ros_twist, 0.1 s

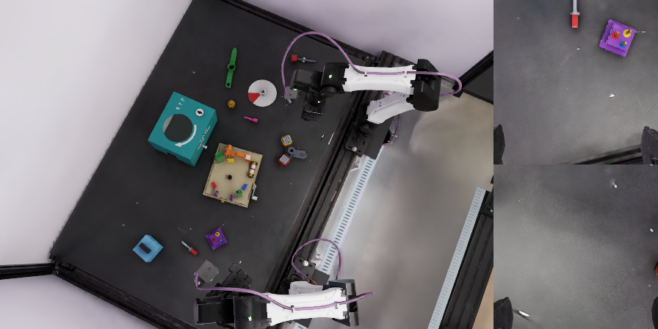R 209 -256 96, 12 3 -99, 32 -95 1, 80. L 217 373 241, 36 -10 -93, -26 -97 0, 80. Camera 192 275 1369, 9 -20 -98, -90 -43 0

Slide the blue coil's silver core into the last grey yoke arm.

right_twist: {linear: {x: -0.004, y: -0.118, z: -0.002}, angular: {x: 0.02, y: -0.10, z: -0.46}}
right_gripper: {position: 0.080}
left_twist: {linear: {x: 0.000, y: 0.000, z: 0.000}, angular: {x: 0.00, y: 0.00, z: 0.00}}
left_gripper: {position: 0.080}
